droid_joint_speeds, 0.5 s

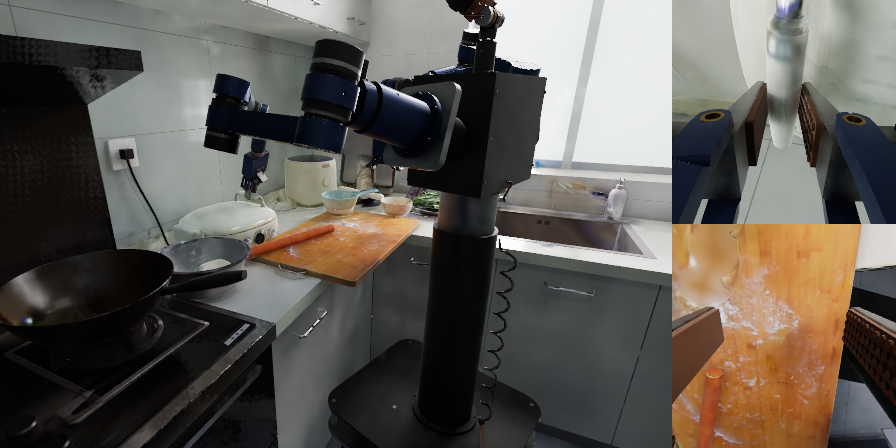R joints 14 47 -108 -75 -79 -25, 369 -202 188, 1 0 -100, -97 -24 0, 71. L joints -2 72 -43 91 -55 -59, 706 151 153, 48 -9 -87, -19 96 -21, 20. Camera -453 883 490, 66 -68 -32, -71 -70 0

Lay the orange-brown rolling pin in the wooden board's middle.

[0.00, 0.00, 0.00, 0.00, 0.00, 0.00, 0.04, 0.00, 0.02, 0.03, 0.02, -0.01, 0.00, 0.24]
